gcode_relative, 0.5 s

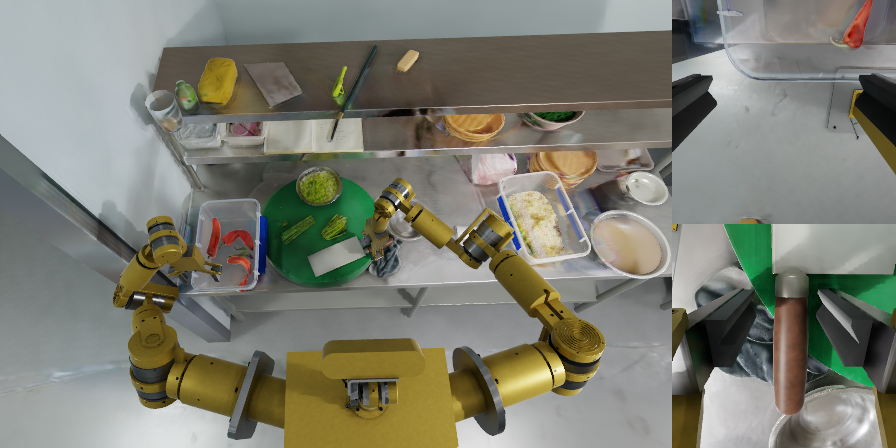R 472 -72 89, 9 4 -99, 92 38 10, 45. L 345 499 180, -3 4 -100, 2 -100 -4, 91. Camera -103 47 1418, 46 0 -89, -3 -100 -2

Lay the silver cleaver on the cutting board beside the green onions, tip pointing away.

T1 G91 G1 X-2.4 Y-6.9 Z-5.8 A2.1 B10.0 C0.1 S45.5
